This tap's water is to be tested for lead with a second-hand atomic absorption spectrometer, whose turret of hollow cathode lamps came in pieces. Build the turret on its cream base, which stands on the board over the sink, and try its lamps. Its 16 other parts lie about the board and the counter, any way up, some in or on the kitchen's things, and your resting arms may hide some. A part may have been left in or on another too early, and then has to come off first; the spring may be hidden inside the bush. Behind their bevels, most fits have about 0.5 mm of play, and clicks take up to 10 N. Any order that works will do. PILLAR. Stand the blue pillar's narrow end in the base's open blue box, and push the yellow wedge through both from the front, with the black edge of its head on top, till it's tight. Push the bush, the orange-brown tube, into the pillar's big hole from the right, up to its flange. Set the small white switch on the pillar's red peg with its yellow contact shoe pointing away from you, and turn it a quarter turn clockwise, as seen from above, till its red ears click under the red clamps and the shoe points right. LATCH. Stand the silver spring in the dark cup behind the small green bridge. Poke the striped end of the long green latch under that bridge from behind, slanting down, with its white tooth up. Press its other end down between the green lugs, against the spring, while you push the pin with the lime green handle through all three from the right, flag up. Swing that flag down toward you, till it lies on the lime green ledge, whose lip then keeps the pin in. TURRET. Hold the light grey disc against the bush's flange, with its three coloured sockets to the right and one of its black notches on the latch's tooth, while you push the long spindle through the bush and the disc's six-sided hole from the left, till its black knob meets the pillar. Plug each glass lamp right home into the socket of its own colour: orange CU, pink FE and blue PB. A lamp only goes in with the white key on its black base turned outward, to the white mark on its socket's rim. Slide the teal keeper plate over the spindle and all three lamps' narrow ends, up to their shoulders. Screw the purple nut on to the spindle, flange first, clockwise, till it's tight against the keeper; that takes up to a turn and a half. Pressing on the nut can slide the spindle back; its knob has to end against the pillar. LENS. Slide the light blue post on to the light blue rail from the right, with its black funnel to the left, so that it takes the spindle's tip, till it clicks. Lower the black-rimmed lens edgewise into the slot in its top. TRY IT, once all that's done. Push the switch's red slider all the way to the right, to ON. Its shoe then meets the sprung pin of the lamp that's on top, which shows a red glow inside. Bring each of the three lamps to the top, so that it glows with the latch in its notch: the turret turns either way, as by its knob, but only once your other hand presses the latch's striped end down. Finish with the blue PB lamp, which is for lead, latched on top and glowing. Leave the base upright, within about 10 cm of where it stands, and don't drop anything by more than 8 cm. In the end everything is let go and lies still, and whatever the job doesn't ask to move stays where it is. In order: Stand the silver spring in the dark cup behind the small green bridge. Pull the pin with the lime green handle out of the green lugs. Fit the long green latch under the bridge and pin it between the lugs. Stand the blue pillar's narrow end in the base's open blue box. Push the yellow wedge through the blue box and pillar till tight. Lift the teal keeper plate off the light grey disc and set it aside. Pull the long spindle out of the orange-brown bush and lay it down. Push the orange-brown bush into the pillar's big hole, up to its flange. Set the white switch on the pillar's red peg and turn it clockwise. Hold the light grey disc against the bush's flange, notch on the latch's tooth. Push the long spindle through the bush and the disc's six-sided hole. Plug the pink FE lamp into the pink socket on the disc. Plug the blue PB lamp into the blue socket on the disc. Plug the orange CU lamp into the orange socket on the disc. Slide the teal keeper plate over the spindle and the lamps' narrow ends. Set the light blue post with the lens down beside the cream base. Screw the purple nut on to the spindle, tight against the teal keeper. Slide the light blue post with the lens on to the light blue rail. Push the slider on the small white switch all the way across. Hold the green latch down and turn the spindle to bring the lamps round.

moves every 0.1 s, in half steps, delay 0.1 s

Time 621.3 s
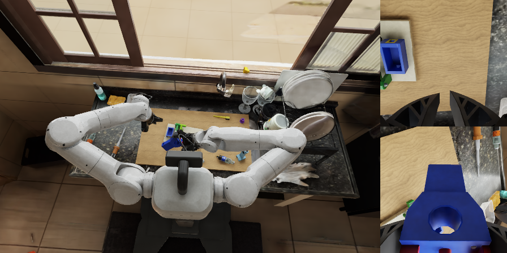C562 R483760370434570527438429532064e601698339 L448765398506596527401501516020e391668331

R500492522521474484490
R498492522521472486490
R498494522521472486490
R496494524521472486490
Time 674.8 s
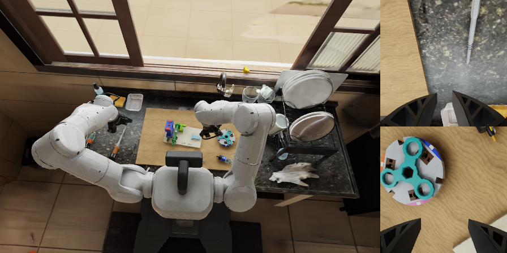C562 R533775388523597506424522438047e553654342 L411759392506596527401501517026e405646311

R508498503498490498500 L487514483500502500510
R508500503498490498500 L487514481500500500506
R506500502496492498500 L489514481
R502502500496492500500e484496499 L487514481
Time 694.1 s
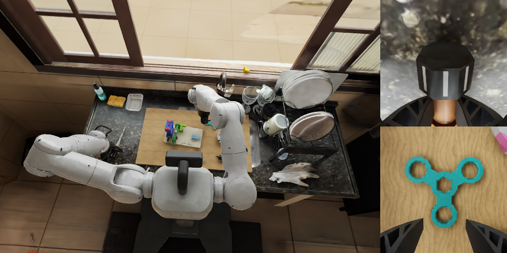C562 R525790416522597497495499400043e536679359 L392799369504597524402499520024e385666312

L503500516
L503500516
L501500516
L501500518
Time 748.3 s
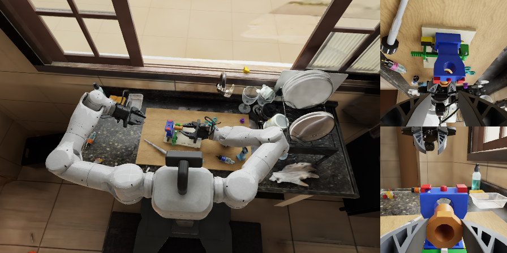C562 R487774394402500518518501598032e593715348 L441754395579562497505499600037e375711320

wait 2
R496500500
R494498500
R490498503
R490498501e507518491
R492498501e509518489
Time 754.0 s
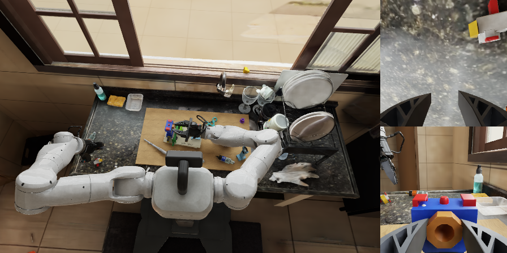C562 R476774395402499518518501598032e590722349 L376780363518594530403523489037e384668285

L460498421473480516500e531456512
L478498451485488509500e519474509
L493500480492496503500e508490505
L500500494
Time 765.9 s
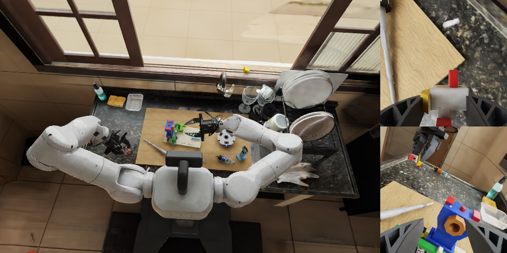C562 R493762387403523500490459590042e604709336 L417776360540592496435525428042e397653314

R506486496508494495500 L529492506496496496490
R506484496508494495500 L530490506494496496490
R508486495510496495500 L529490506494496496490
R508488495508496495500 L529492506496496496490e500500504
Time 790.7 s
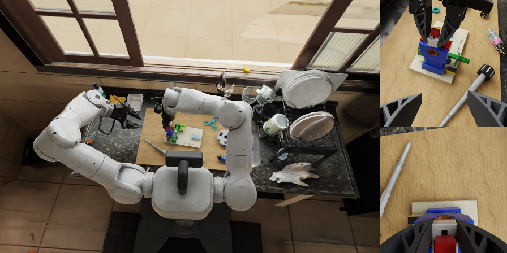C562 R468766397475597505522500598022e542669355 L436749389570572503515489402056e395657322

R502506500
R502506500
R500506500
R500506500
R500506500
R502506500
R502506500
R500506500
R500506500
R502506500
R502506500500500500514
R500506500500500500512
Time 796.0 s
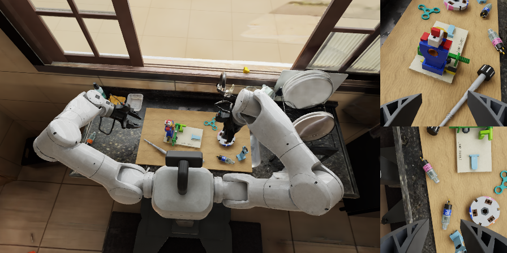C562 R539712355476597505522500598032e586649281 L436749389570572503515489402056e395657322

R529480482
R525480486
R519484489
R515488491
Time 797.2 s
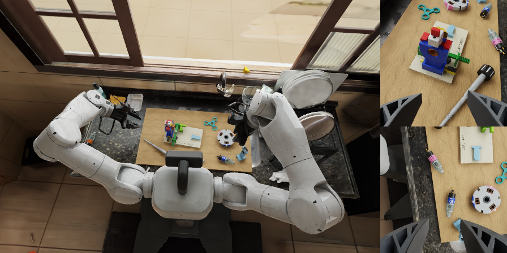C562 R548706349476597505522500598032e583650270 L436749389570572503515489402056e395657322

hold
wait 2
L502498506504504504500e504496502
L512494521515512513500e523482506
L529488542530522526500e549462513
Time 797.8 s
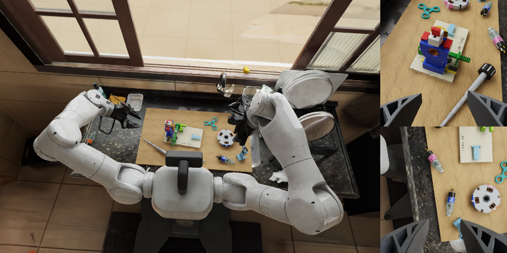C562 R548706349476597505522500598032e582649270 L437749390568573503514492401056e397656322

L554482552541534537500e575448517
L582476556547548543500e600442519
L612476550551560542500e618444520
L643488530549568537500e632452519
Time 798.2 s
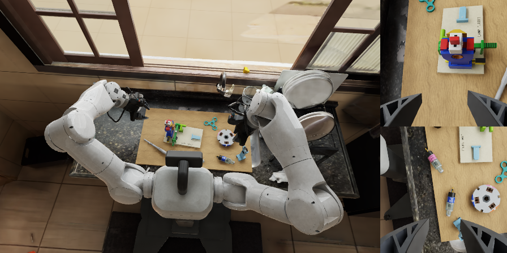C562 R548706349476597505522500598032e581649270 L449745402550586514485524404056e412647325

L662504500540572531500e637464514
L666524468530574526500e637476510
L656540443520570521500e627490505
L629550429511560515500e608500502
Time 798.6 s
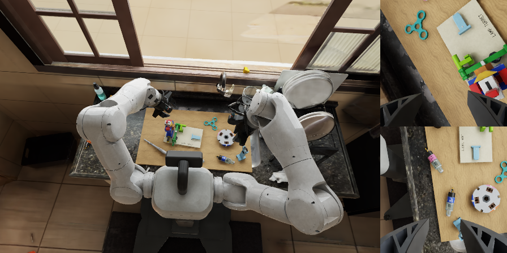C562 R548706349476597505522500598032e581649270 L481745402540590517437541434056e438640327

L595548429503548510500e582504500
L553534450498528506500e550506500
L519516479498510504500e522502500
L504506494
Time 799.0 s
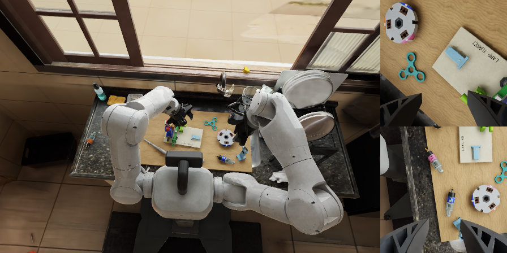C562 R548706349476597505522500598032e581649270 L498752391538592509419538456056e452640327

L502502496
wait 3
L502506496500504502500e500502506
L509520491499516508500e507510518
L521540486497532516500e517522537
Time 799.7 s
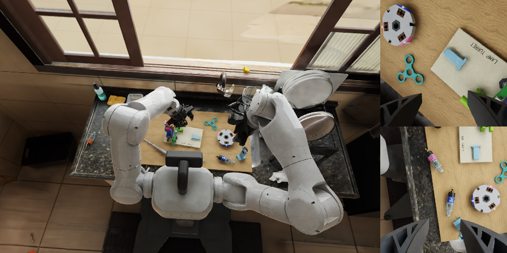C562 R548706349476597505522500598032e581649270 L498754390537593507417536458056e454641329

L535556483496544522500e524534554
L547566481496554526500e531546566
L559572482500562528500e535558572
L573572487502564524500e539568573
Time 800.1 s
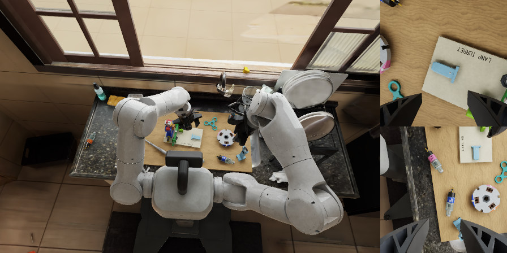C562 R548706349476597505522500598032e581649270 L505764388520598497403519489056e459648339

L590570494505564520500e541580573
L602564499509560513500e541588567
L612554500510552505500e538590557
L615544506514544501500e537590547
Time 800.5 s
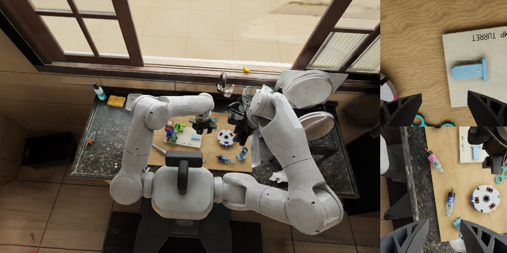C562 R548706349476597505522500598032e581649270 L522776388504600499406504533056e466663352

L611536506514536497500e535588538
L599526507512528495500e530580528
L579520506510518495500e524568520
L559514506508510495500e517552513
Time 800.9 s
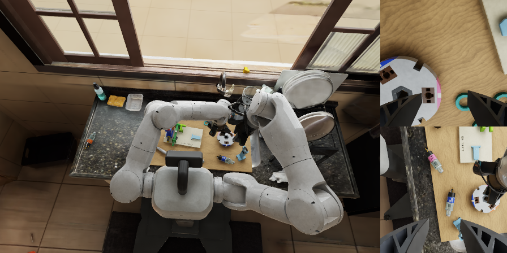C562 R548706349476597505522500598032e581649270 L542782392506599510417499555056e473679359

L536510501504504496500e511532507
L514504501e504514502
hold
hold
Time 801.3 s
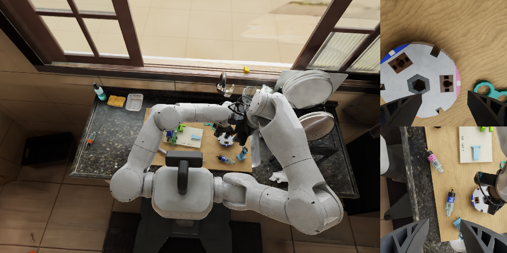C562 R548706349476597505522500598032e581649270 L548783392508599512419500558056e475685360

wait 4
L502508500
L502516500500496500500
L502522498498494502500
L500522498
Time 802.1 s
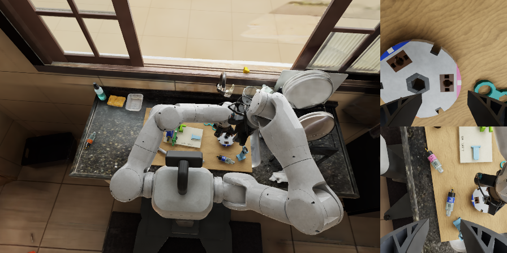C562 R548706349476597505522500598032e581649270 L549785392508599512417500556056e475686360

L500518498498496500500
L500516498
L500514498
L500514498
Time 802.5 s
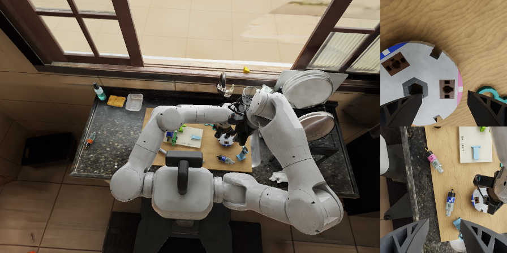C562 R548706349476597505522500598032e581649270 L549788392507599512416500554056e476688360

L500512500e498516504
L502512500e498516504
L502510500
L500508500
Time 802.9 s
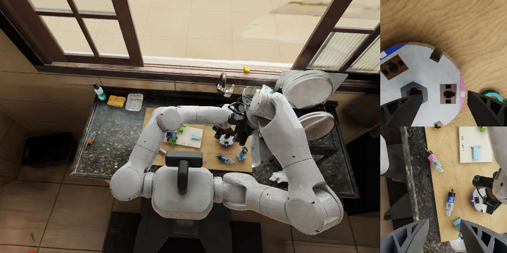C562 R548706349476597505522500598032e581649270 L549790393507599512416500554056e476691361

L500506500
L500508500
L500508500
L500510498
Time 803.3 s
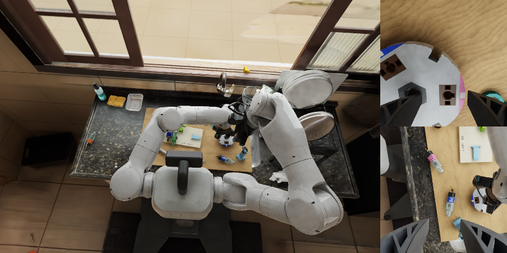C562 R548706349476597505522500598032e581649270 L549791393507599512416500554056e476692361

L502508500
L502508500
L500508500
L500510498
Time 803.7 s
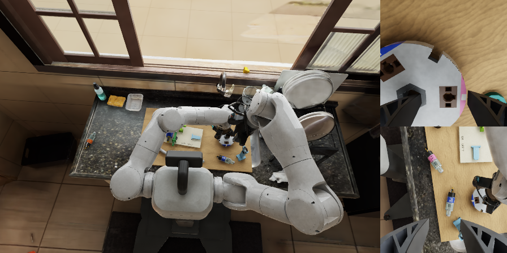C562 R548706349476597505522500598032e581649270 L549793393507599512416500554056e477692361

L500510500
L500508498
L500504498500500502460
L500502498500500502460
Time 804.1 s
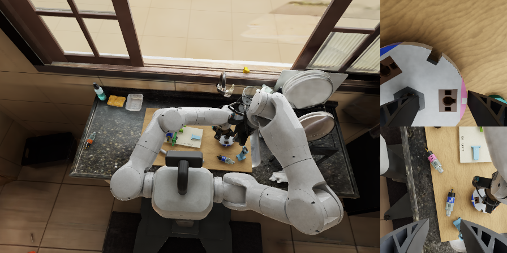C562 R548706349476597505522500598032e581649270 L549794393507599512416500554051e477693361

L500502498500500500460
L500502498500500500460
L500502498500500500460
hold
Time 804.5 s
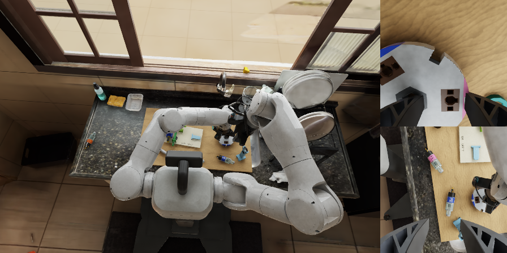C562 R548706349476597505522500598032e581649270 L549794393507599512416499554047e477693361

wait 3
L500490498
L500478498
L500468502
L500472504
L500474502
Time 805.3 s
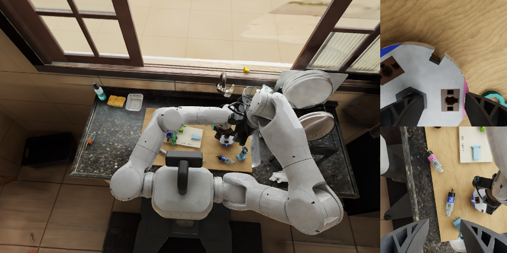C562 R548706349476597505522500598032e581649270 L549791393507599512416499554047e477691361

L500470500
L500466504
L500472504
L500486502
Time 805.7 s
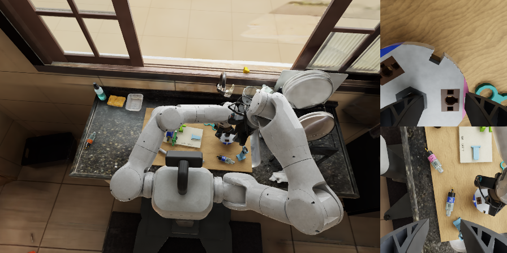C562 R548706349476597505522500598032e581649270 L549786393507599512416499554047e476688360

L500494500
hold
hold
L500496502
hold
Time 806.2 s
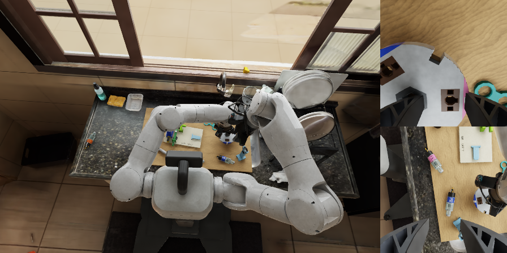C562 R548706349476597505522500598032e581649270 L549785393507599512416499554047e476687360

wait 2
L494488500500500498490
L488478501500502496490
L486474503500502494490
L486474503502502494490
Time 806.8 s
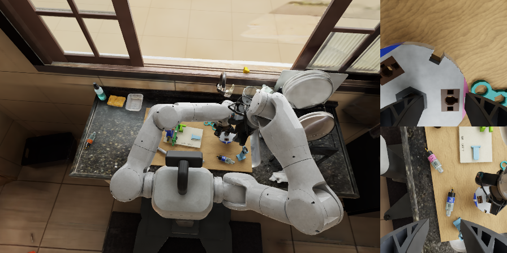C562 R548706349476597505522500598032e581649270 L547782393508599511416501555047e473685361

Re482490495 L486472501502502494490
Re477490494 L486472501
L486472503500502494490
L492480501e473496508
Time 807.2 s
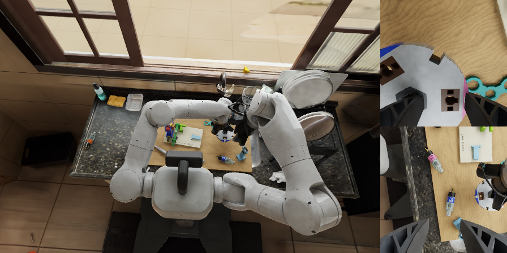C562 R548706349476597505522500598032e579648269 L545776393512599511417504556047e467681362

L488482501500502494490
L486484497499502490490
Re478490496 L480482499499504488490
Re478490496 L478476502501504488490
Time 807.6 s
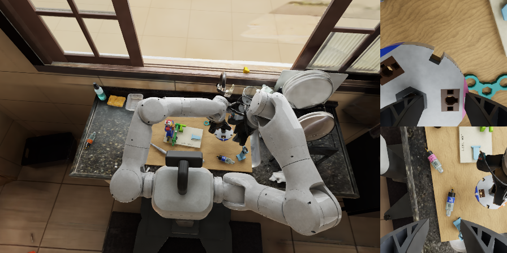C562 R548706349476597505522500598032e579648269 L542773393518598511419508557047e460679363

L480476501499504488490
L480476501499504488490
L484482501499502490490
R494502504500500506500 L482484499501502490490
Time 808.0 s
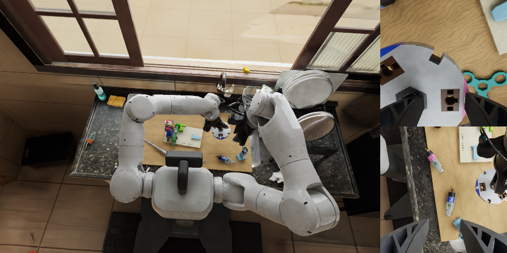C562 R548706349476597505522500598032e577647269 L538768393526596510421515560047e450676364

R488506507501500510500e494496502 L480482499501504488490
R486508507499500512500e496496506 L476480502499504488490
R488510507499500510500 L476482502499502488490
R488510507499500510500 L478482500501502488490
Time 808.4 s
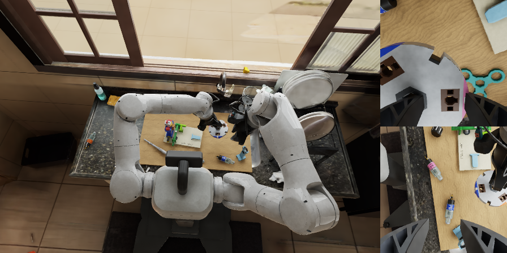C562 R546706350470595506522501598032e577647269 L534765393534594509424521561047e440676364

R486508505499498512500 L478482500501504488490
R486508505499498510500 L480482499499504490490
R484510507499500510500 L478484500499502490490
R483512509499500510500 L478486500501504488490
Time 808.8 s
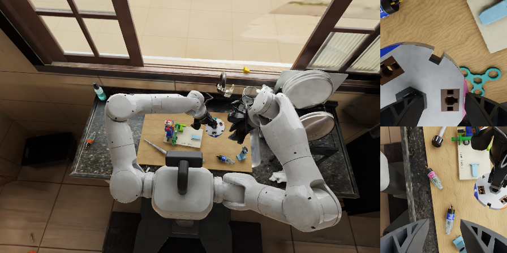C562 R543707352463593506522502598032e580647271 L530761393541591509427527563047e431676363

R483512509499500510500 L474486500501504488490
R481512509499498512500 L474486498499502488490
R481512509499498512500 L474488498499502488490
R481512509499500510500 L474488498499504488490
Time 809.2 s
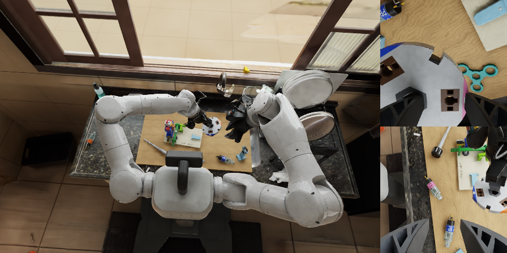C562 R540709354456590506521503598032e582648273 L525758393548587508431532565047e421677361

R482510507499500510500 L476490498499504490490
R480512507499498510507 L476490498499502490490
R477512512499498510507 L476490498499502488490
R477514512499500512500 L474492498499504488490
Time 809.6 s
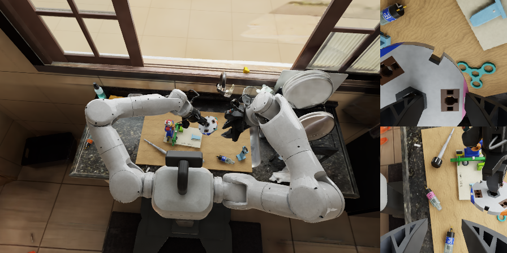C562 R536711357450586507521505598036e585649276 L520755393555583507435537567047e412679358

R477512512499500512500 L472492498499504488490
R477514510499498510500 L474492498499502488490
R475514512499498510500 L474492498499502488490
R477512510499498510500 L474492496499504490490
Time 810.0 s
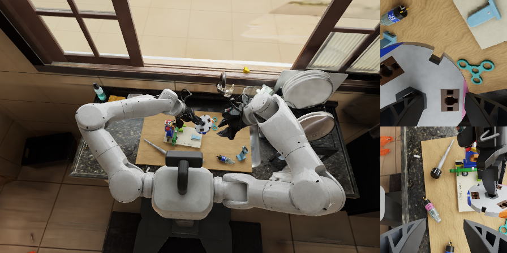C562 R532713360443582507521506598038e587649280 L514753393562578506440542568047e404683354

R477512512499498510500 L474494498499502490490
R475512512499500510500 L476494498501502488490
R475514512499500512500 L474494498501502488490
R475514512499498512500 L474494498499502488490e472506476
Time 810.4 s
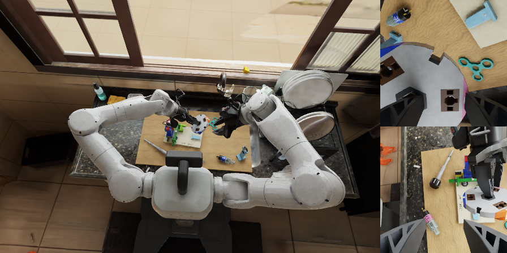C562 R527715363437578507520508598038e589650284 L509751393568573505445546570047e397686350

R475514512499498510500 L474494498499502488490e476504478
R475512512501498510500 L472494500501502490490
R475514512499500510500 L474492500501502490490
R482510505499500508500 L484498499500502494490
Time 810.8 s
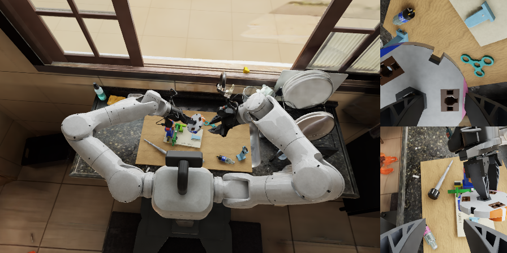C562 R523717366432573507519509598038e591651289 L504749392574568504450549571047e391688345

R482510505499498508507 L482502497500502494490
R479510510501498508507 L478500498499504490490
R475512512499500510500 L474500500499502488490
R475512512499500510500 L474500500499500490490
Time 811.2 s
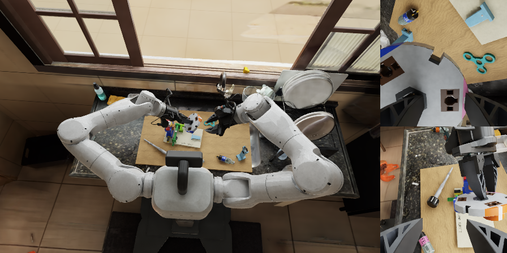C562 R519719368428569507518510598044e592652293 L500748392578563503455552573047e388690342

R475514512499498510500 L474500498499502490490
R475514512499498510500 L476498498499502488490
R475512514499500510500 L474500500499502488490e487504481
R483508509501500508500 L482502501500502494490e493498486
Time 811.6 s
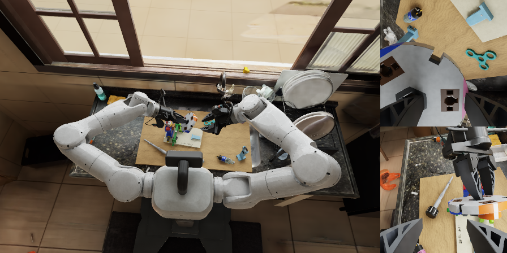C562 R514722371423564506517511598044e593653299 L495747392582557502461555574047e384693337

R483508509501500508500 L480500503502500494490
R479510512499500510500 L480496499501502490490
R475512512499498510500 L474500498499502488490
R477512514499498510500 L476504500499502490490
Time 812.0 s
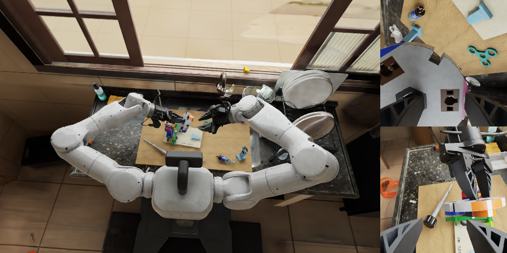C562 R510723373419559506516512598044e594654304 L491746392586551501465557575047e382694334

R475512514499500512500 L474504500501502490490
R475512516499500512500 L476502498501502488490
R477512514499500510500 L476502500499502488490
R477512514501500510500 L476504500499502488490e495500490
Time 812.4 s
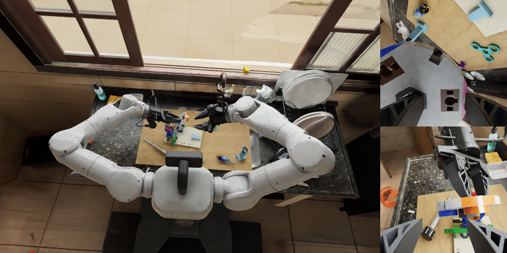C562 R505725376415552506515513598044e594656310 L486746392590544500471558576047e380697331

R477512514501500512500 L476504500499502488490e495498490
R477512514499498514500 L474504498501502490490
R475512514499498514500 L476502500501502488490
R475512514499500512500 L476504498499502488490
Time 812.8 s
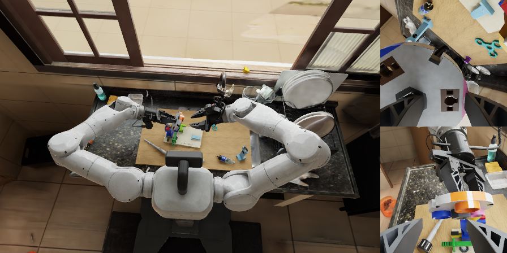C562 R501727379411544506513514598044e595659316 L482745392593536499478560577047e379697329

R477512514499500512500 L476506498499502488490
R486508507498500506500 L486506499499500492490
R486508507498500506500 L484510499500500494490
R483506509501500510500 L482506497501502492490e502492502
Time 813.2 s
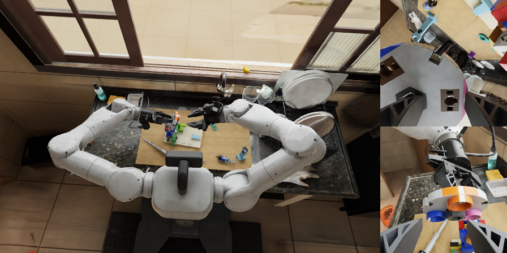C562 R497729381408538506512515598044e594662322 L478745392596529498483561578047e378699328

R483510509499500512500 L478510498499502492490e502492504
R485510509499500510500 L482506497499502492490
R487508509501500508500 L484502499501502492490
R486506507501498508500 L484508497500502494490
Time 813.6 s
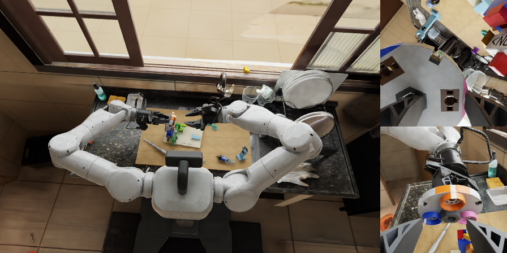C562 R494730383405531506511516598044e594665327 L474746392597523497488561578047e378698329

R486506505499498508500 L486508497500502494490
R488508505498500506500 L488508497
R492504503 L492508497e504490506
R492504503500500504500 L498504496e505488508
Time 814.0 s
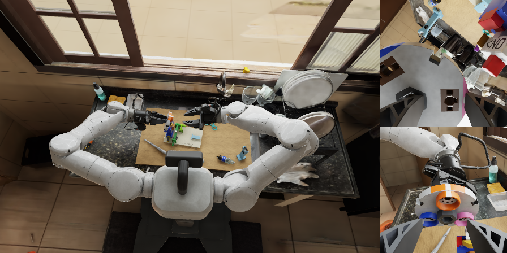C562 R492731384404527506510516598044e594667330 L471747392598520497490561579047e378699329

R490504501
R490506501498498504500
R490502501
R490504501
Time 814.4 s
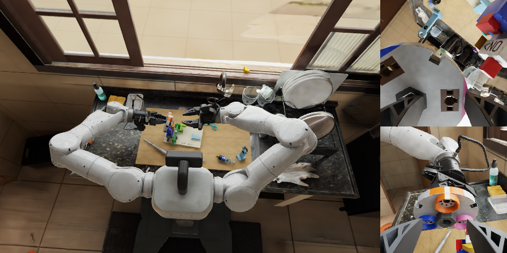C562 R491732385403525505510517598044e593668332 L471747392598520497490561579047e379698329

R490502501500500504500
R490502501
R492504501
R492504501500500502500
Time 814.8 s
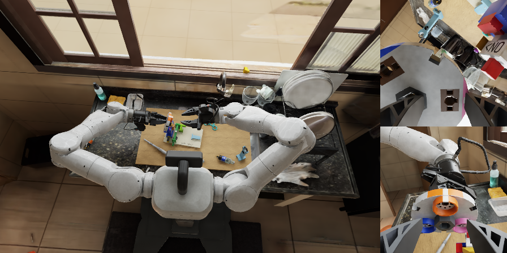C562 R489732385403523505509517598044e593669333 L471747392598520497490561579047e379698329

R492504501
R490504501498500504500
R490502501
R492504501 Le504492506
